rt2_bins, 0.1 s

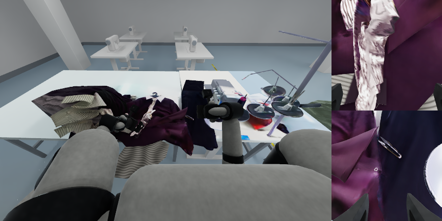R 489 -143 276, 70 6 -71, 7 -100 -1, 37. L 493 246 159, 54 -31 -79, -49 -87 0, 89. Base. Camera 64 57 706, 71 0 -70, 0 -100 0

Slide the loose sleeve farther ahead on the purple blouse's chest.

0 128 128 128 128 128 128 153 128 128 128 128 128 128 2 132 128 128
